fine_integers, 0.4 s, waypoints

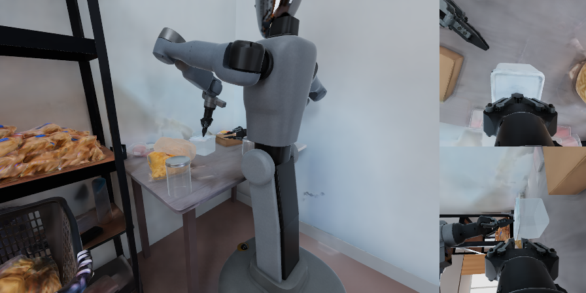R 394 -129 107, 48 87 -8, -4 -7 -100, 16. L 486 -34 110, 26 7 -96, -25 97 0, 0. Camera -383 712 397, 67 -68 -30, -72 -70 0
39430,-12948,10746,-16166,4168,-3766,1617,48614,-3365,11023,-3661,28461,512,0

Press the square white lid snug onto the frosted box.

39428,-12953,10748,-16163,4171,-3757,1610,48685,-3440,10339,-3679,28442,515,0
